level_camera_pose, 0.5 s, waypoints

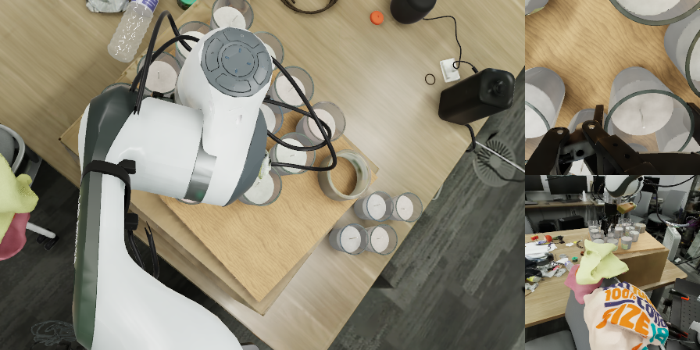R 91 782 196, 1 99 11, -100 1 2, 68. Camera 1114, 25 96 12, 97 -26 0
R523695299501599511400501502068

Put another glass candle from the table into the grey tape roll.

R523696298500599510400500502080
